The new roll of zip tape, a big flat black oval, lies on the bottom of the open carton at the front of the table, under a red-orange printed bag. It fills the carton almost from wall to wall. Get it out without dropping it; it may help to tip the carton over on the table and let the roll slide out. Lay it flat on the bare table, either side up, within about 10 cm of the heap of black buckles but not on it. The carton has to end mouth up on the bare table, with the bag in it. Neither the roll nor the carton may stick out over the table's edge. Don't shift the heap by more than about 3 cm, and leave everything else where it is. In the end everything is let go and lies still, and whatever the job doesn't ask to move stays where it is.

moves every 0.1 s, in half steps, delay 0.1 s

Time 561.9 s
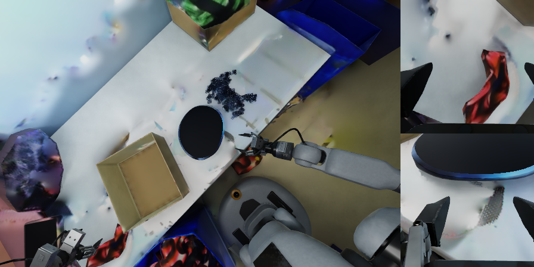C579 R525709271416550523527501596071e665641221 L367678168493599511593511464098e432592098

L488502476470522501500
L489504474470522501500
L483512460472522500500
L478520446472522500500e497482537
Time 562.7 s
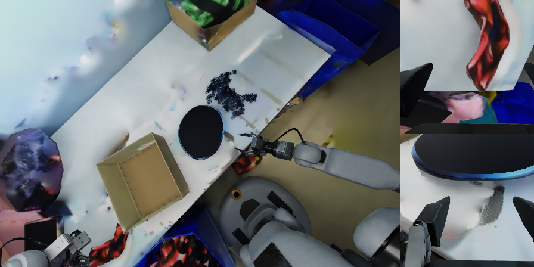C579 R525709271416550523527501596071e665641221 L359683150489596475576492436098e429587114

L490524467492506500500
L490526473492506500500e498496516
L493526473492506500500e498492518
L492518477492506500500
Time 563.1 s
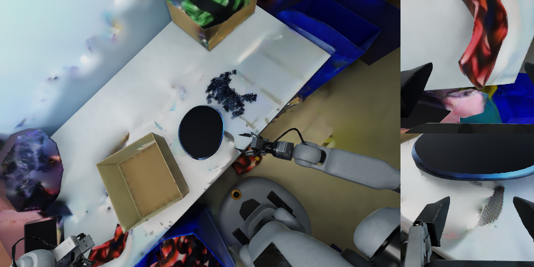C579 R525709271416550523527501596071e665641221 L358689143488594470573488433098e429588114

L495512483494504500500
L496512487494504500500
L496512490
L496512490496502501500
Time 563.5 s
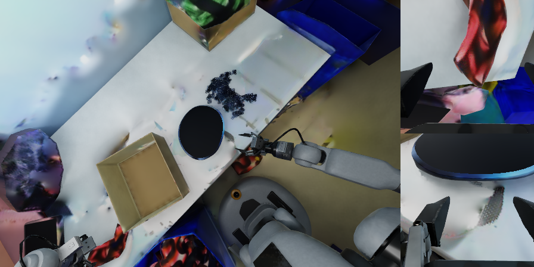C579 R525709271416550523527501596071e665641221 L357691140487593466571485432098e429588116

L496510490496502501500e501490516
L499510490496504499500e501488518
L497504491494504500500
L494502494
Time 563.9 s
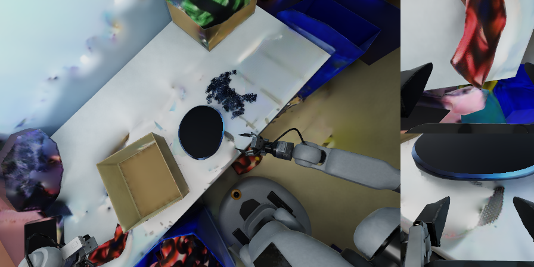C579 R525709271416550523527501596071e665641221 L356693138487593464570483431098e429587118

hold
hold
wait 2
L497528489
L495554474500502500500
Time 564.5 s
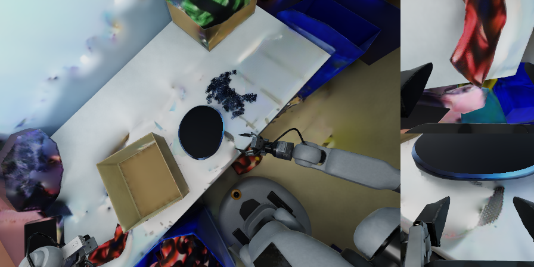C579 R525709271416550523527501596071e665641221 L355694138486592464570483430098e429588119

L499548473
L497544472
L493546479501502501500
L496548476
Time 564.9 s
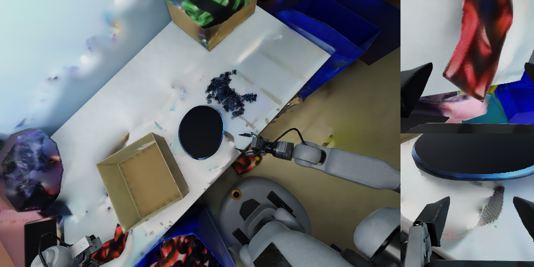C579 R525709271416550523527501596071e665641221 L355702134486592464569483430098e428592119

L497526483
L497522486
L496522487
L500524486
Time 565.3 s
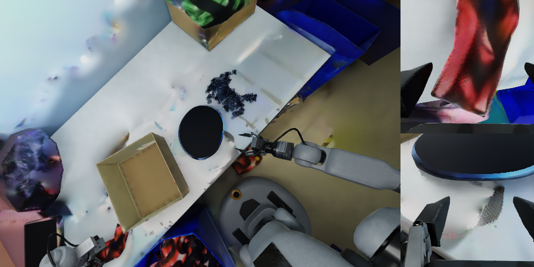C579 R525709271416550523527501596071e665641221 L354710131485592464569484429098e428595118

L499518490
L499516493
L499514493500502500500
L499512496
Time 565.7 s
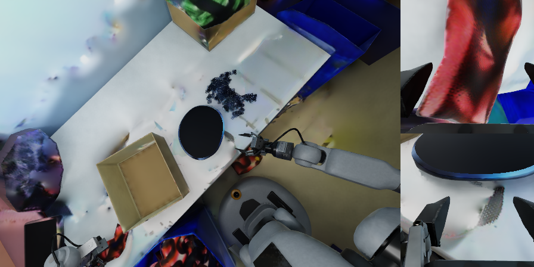C579 R525709271416550523527501596071e665641221 L354714129485592464568484429098e427598119

L500512494
L501512493
L500508494
L500504497501500499460
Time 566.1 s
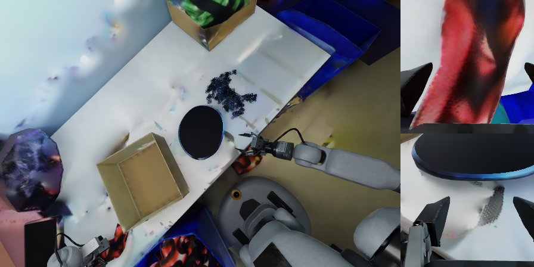C579 R525709271416550523527501596071e665641221 L353716128485592464568484428098e427599119

L499502499501500499460
L499500499500498500460
L500500500500498500460
L501500501500500500460
